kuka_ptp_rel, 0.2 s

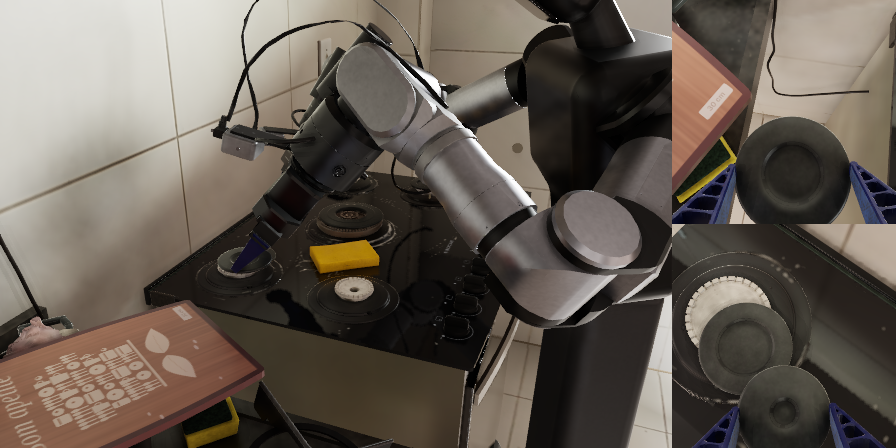R joints -57 -40 24 -101 -46 89 -63, 527 -138 85, 56 20 -81, 34 -94 0, 52. L joints -52 60 -13 -112 56 91 55, 514 236 179, 66 -11 -75, -17 -99 0, 69. Camera 372 920 521, 4 -91 -40, -100 -4 -1

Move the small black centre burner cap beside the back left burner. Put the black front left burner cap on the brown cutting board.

R: PTP_REL {A1 -3.93, A2 4.36, A3 2.56, A4 7.96, A5 2.32, A6 -2.75, A7 -0.84}
R: GRIP(40.3)
L: PTP_REL {A1 -1.57, A2 0.70, A3 0.02, A4 9.27, A5 -2.27, A6 -1.78, A7 2.23}
L: GRIP(57.7)
